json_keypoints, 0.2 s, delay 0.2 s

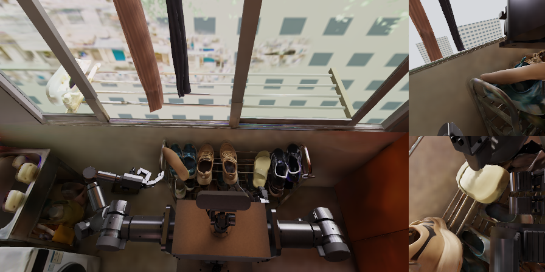R 306 -254 66, 96 -19 -22, 22 -4 98, 34, tips -59 -68 135, -66 -109 132, -42 -127 131, -5 -90 64. L 364 428 184, 92 2 -38, 3 -100 3, 129, tips -62 47 147, -95 192 126, -73 219 119, -11 105 32. Camera -141 36 1354, 54 4 -84, 4 -100 -2
{"right": {"points": [191.5, -230.8, 91.7, 300.4, -252.9, 39.0, 312.1, -254.9, 92.1], "thumb": [-59.0, -67.8, 135.3], "index": [-65.9, -108.7, 131.6], "middle": [-42.5, -127.1, 131.0], "ring": [-5.4, -90.1, 64.5]}, "left": {"points": [253.1, 426.0, 229.7, 366.0, 353.3, 185.8, 362.0, 502.2, 181.9], "thumb": [-61.7, 47.0, 146.7], "index": [-94.7, 191.9, 126.2], "middle": [-73.5, 218.5, 119.4], "ring": [-11.0, 104.7, 32.2]}}

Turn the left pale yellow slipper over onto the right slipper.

{"right": {"points": [211.7, -242.3, 92.8, 319.7, -264.8, 37.7, 332.4, -267.5, 92.9], "thumb": [-59.0, -68.3, 135.0], "index": [-65.6, -108.1, 131.2], "middle": [-42.2, -126.4, 130.5], "ring": [-5.5, -89.9, 63.8]}, "left": {"points": [253.1, 425.9, 229.6, 366.1, 353.3, 185.8, 361.9, 502.2, 181.9], "middle": [-73.6, 218.7, 119.3]}}
